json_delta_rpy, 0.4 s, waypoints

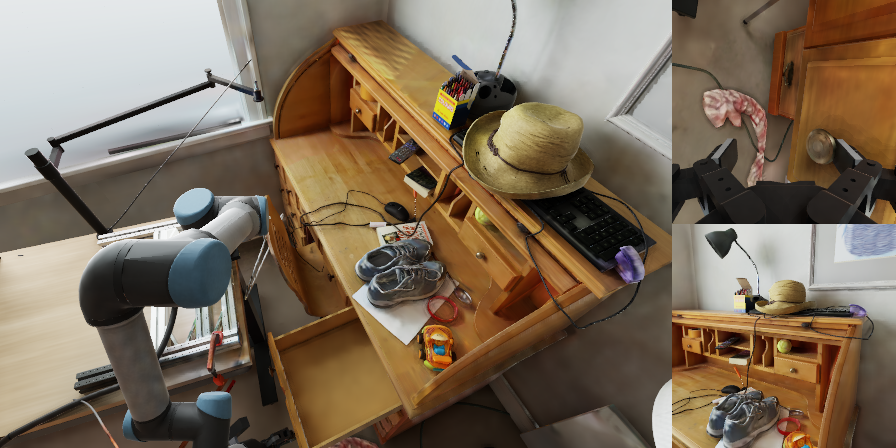R 17 -590 48, 57 8 -82, 81 11 58, 85. Camera 113 -748 1139, 25 58 -78, 92 -40 0

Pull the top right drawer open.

{"arm": {"position": {"x": -9.0, "y": 1.0, "z": 29.6}, "rotation": {"roll": 0.1, "pitch": 0.1, "yaw": 0.0}, "grip": 0.94}}
